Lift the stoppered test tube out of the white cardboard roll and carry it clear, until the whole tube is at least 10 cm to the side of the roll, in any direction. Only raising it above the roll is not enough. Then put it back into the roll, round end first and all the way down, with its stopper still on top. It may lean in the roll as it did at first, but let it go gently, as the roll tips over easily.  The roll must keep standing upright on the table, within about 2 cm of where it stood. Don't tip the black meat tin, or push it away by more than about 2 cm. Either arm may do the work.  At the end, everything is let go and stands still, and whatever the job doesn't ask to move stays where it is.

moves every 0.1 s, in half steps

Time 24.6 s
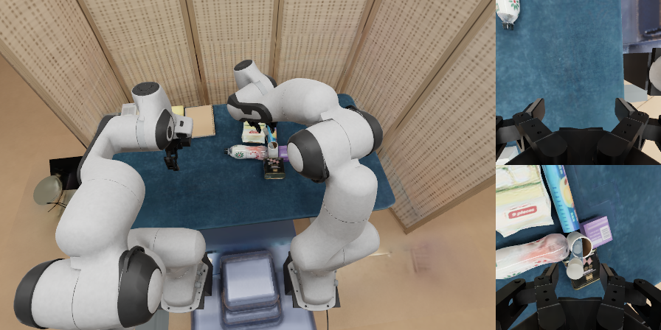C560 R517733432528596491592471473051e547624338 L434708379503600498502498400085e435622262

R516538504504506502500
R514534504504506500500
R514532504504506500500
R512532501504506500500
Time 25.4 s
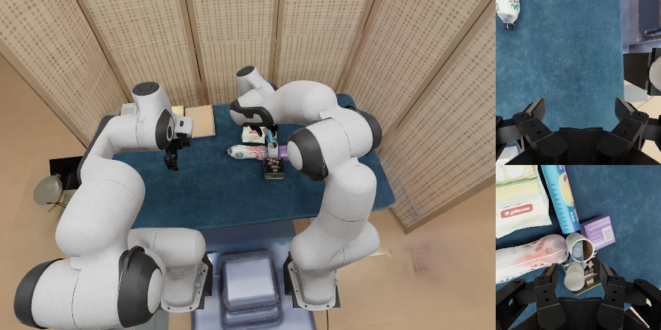C560 R518739431528596491592471474051e547625339 L434708379503600498502498400085e435622262

R507514507504506500500
R507514507504506500500
R507514505504506500500
R508512503502506500500
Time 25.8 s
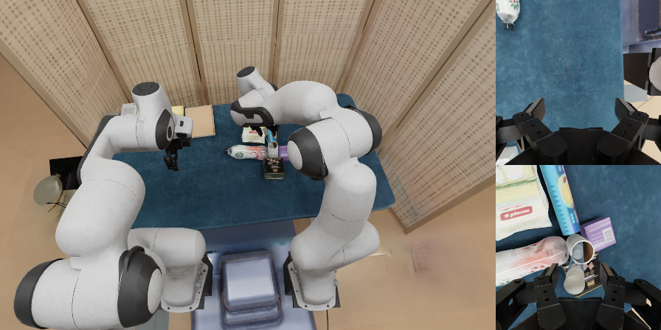C560 R519739431527596492592471473051e547625339 L434708379503600498502498400085e435622262

R506510503
R502504502
hold
hold
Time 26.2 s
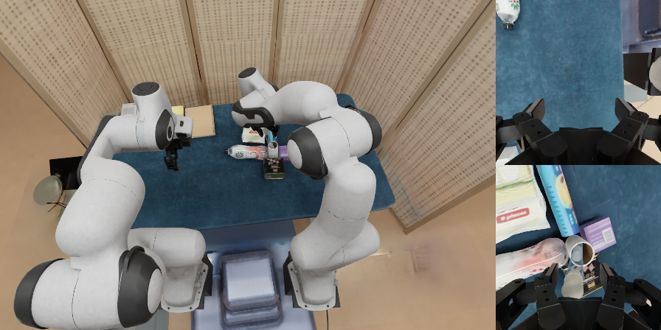C560 R520741432527596492591472471051e547625340 L434708379503600498502498400085e435622262

R498498500500500500460
R498498500500500500460
R498498500500500500460
R498498500500500500466
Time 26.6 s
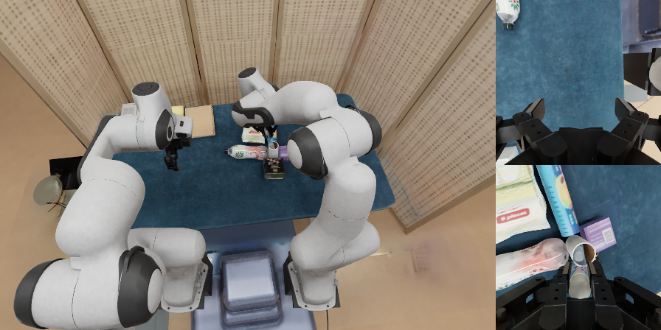C560 R520741432527596492591472471019e547625340 L434708379503600498502498400085e435622262

R498498500500500500481
R498498500500500500481
R498498500500500500481
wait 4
R496494500
R494488501
R490478501
R488470500
